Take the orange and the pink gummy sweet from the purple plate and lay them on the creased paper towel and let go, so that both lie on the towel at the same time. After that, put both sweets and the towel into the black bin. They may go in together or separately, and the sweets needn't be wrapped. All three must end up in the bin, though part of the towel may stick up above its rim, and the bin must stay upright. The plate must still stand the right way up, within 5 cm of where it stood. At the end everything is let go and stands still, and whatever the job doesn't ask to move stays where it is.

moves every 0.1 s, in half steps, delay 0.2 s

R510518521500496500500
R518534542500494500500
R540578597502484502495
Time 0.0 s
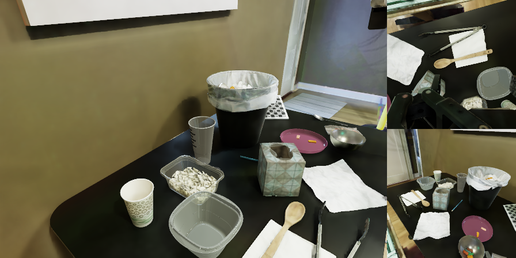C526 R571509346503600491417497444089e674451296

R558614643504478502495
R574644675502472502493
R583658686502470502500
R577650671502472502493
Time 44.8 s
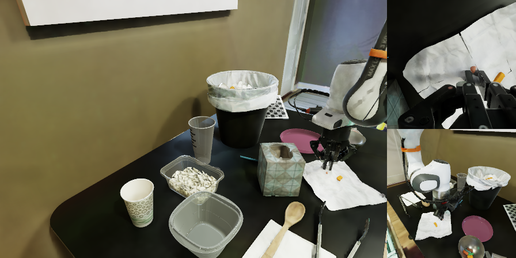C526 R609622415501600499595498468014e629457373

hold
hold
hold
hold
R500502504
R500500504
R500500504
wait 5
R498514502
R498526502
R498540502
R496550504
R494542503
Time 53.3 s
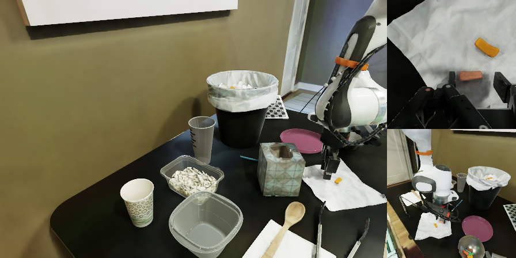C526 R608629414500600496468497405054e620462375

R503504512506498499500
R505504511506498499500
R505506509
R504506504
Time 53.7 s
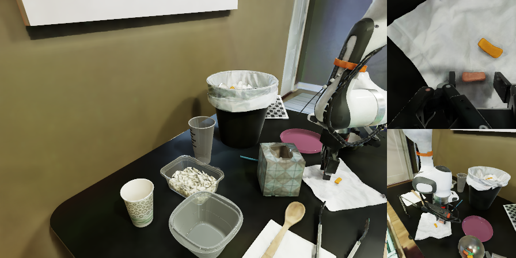C526 R608629415500600498468498405054e620463376

R504504500
hold
hold
hold
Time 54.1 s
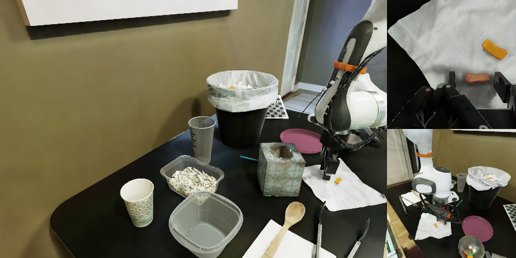C526 R609630416500600499469499405054e620463376

hold
R498496500
R498494498
R498494498500502500460
R498494498500502500460
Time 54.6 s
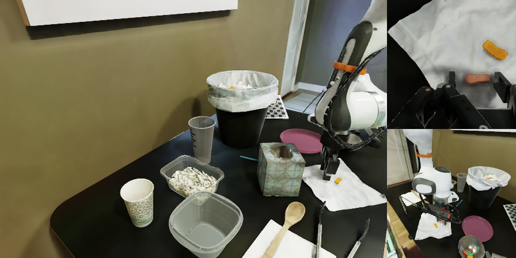C526 R609630416500600499469500405052e619463376

R500494498500502500460
R500494498500502500460
R500494498500502500471
R498494498500502502472
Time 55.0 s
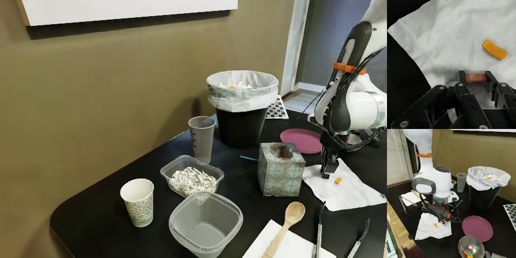C526 R609630416501600500469500405028e619463376

R498494498500502502472
R498494498500502502472
R498494496
R498496496
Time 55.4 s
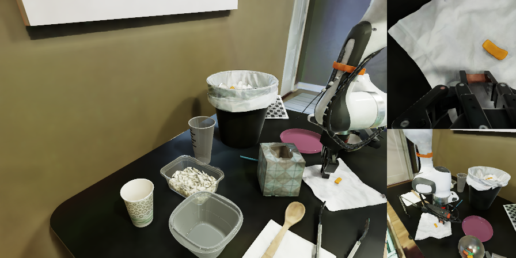C526 R609630416501600500469500405028e619463376

R499498494
R501498494
R503498494
R502500496
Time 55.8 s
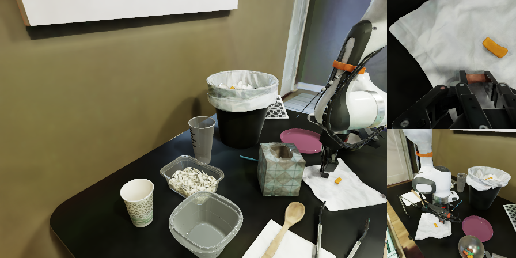C526 R608629416500600500468500405028e619463376

hold
hold
hold
hold
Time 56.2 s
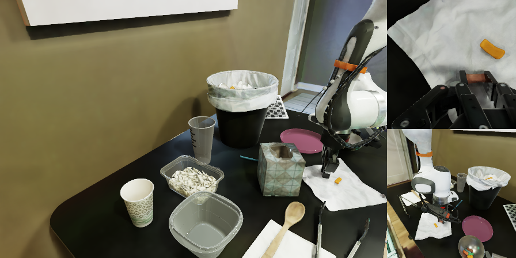C526 R609629415500600499468499405028e620462375

R500474502
R500448502500502498490
R497390506500506498490
R491338505498510498490
R477284512498512500490
R465250512498514502490
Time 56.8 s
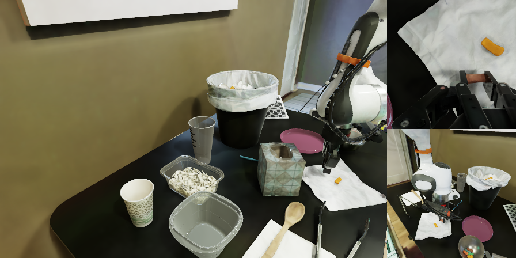C526 R609617419502600500465501406028e625454363

R461254512498516504490
R464272514500516504490
R467296525500514502490
R468314537500514500490
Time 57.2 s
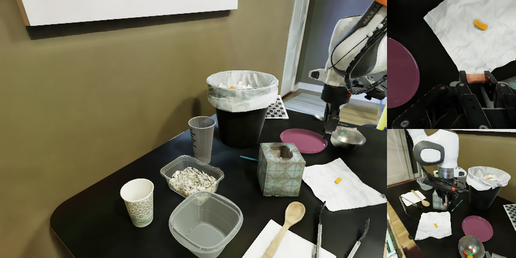C526 R603582422499600500458500409028e639443342

R458330554498512498490
R449342567498512496490
R426368597499512494490
R403394619499512492490
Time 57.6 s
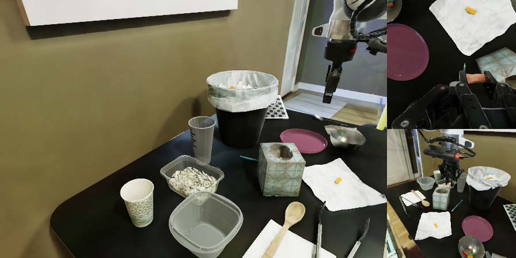C526 R599559427497600500452499412028e649440333

R381436642497514492490
R367476661495514491490
R359512672493512489490
R357532678493512489490
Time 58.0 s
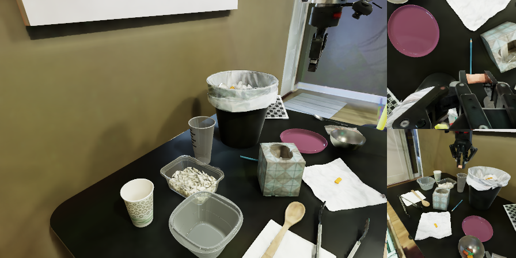C526 R586541442495600503447500415028e642442339

R357542678493512489490
R359540676495512489490
R370554663495510491490
R380568652497508492490
